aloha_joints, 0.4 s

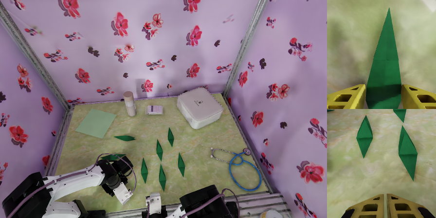R joints 107 110 60 -60 53 114, 53 -21 61, 81 5 -58, 7 -100 1, 0. L joints -50 80 37 -46 -1 88, 128 157 22, 1 0 -100, -68 74 0, 35. Camera -104 -51 902, 64 -4 -77, -6 -100 0
[-0.867, 1.389, 0.644, -0.811, -0.012, 1.538, 0.38, 1.873, 1.914, 1.048, -1.047, 0.927, 1.995, 0.00]

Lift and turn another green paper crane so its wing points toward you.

[-0.830, 1.409, 0.704, -0.846, -0.005, 0.557, 0.34, 1.873, 1.914, 1.048, -1.047, 0.927, 1.995, 0.00]
